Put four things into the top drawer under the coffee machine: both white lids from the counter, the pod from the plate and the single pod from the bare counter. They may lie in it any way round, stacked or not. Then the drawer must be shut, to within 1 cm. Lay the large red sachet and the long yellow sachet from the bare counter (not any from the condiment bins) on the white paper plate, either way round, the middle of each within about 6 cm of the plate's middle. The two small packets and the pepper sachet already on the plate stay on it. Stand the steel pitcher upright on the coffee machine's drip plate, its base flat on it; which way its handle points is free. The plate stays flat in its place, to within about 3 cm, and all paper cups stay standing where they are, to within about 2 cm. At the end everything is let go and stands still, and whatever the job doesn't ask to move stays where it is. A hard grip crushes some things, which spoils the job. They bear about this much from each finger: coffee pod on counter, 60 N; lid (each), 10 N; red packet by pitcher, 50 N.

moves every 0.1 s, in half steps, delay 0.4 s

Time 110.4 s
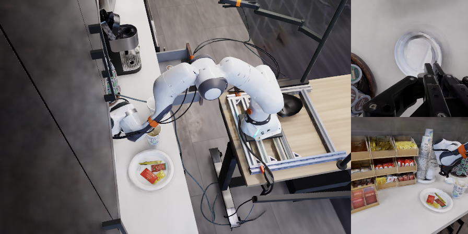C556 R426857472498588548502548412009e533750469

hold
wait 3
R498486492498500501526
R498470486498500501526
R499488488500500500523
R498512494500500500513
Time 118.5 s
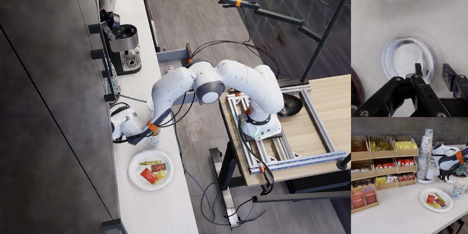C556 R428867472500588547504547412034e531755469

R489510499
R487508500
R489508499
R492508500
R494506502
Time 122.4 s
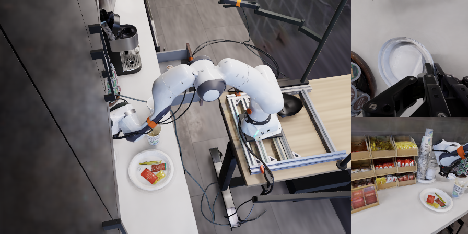C556 R424859473497588548502548412009e532752469

R506496500
hold
hold
R497504503
R496504501
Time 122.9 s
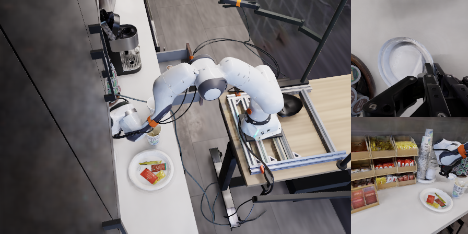C556 R427857472499588547503547412009e533750469

R496502499
R496502499
R495502497
R496502499
R496502499
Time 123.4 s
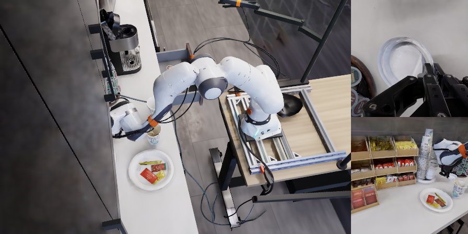C556 R427857472499588547503547412009e534748470

R496502499
R496502499
R496502499
R496502499
R496502499
R496502499
R496502499
R496478501
R499454502
R516416520
R538382537
R579376571501502498500
R620382598
R649400619500504494500
R664416625
R663436632498504499500
R661450637498504499500
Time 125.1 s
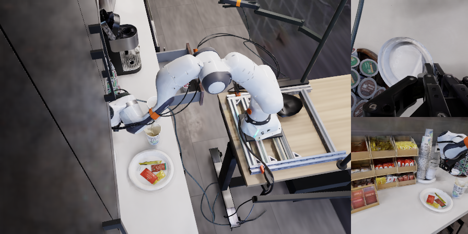C556 R431840482497588547501547412009e542737474

R652468643498506501500
R641478648500506500500
R630490652500508500500
R619498653501508502500
R610506655501508502500
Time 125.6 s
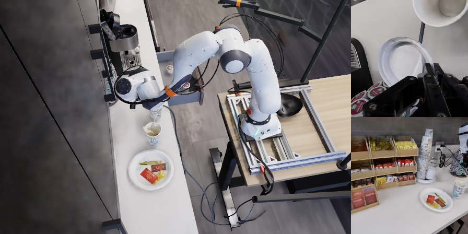C556 R452830506501588547499547412009e558720482

R602512656501508502500
R596518657501508502500
R590522657503508503500
R583530655503508503500
R580536654502508501500
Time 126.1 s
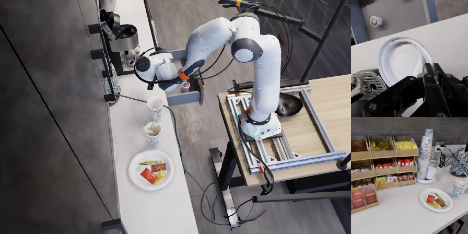C556 R475832539505589546491546412009e570712490

R573554650502508501500
R566570649502508499500
R558598641502508499500
R551616633502508499500
R535642613
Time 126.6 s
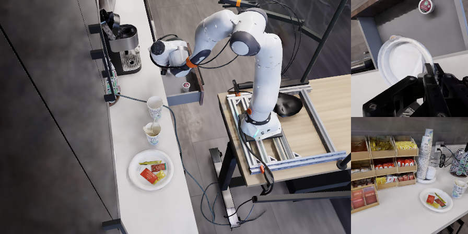C556 R490838566508589545485546413009e571713497

R520658596504504499500
R503676566
R490686545506502500500
R482688530506502500500
R479686527506500500500
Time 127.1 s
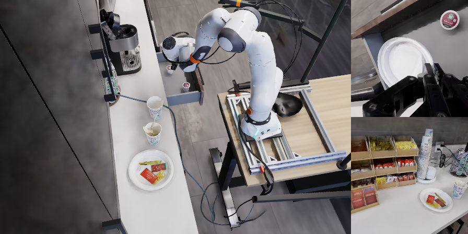C556 R503862588510590543480544413009e560724509

R477660528508500500500
R475636530508498500500
R477602530511498501500
R477574530511498501500
R481552528511498501500
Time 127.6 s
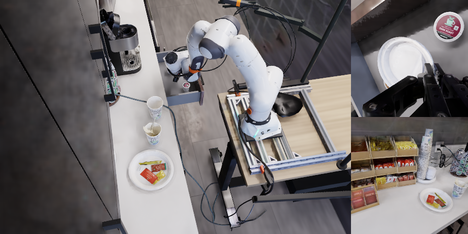C556 R504896589511590542479543412009e546744516

R483540526509498502500
R484522523508498500500
R487512520506498500500
R489502518506498500500
R490498517506500500500
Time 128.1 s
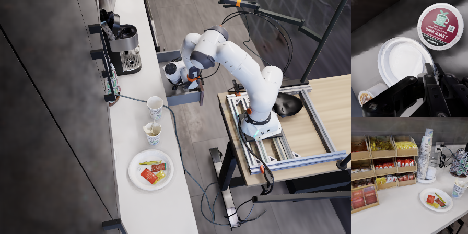C556 R503909590511590543479544413009e539757518

R492498517506500500519
R492498517506500500519
R496498514506500500516
R496500507504500499506
hold
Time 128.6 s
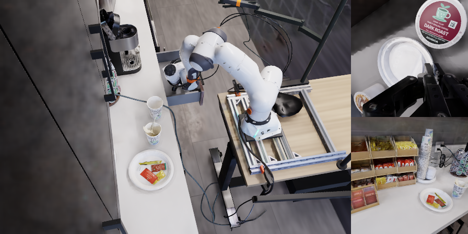C556 R502910591510589544479545413017e538760518

hold
hold
hold
R504498501
R504498501
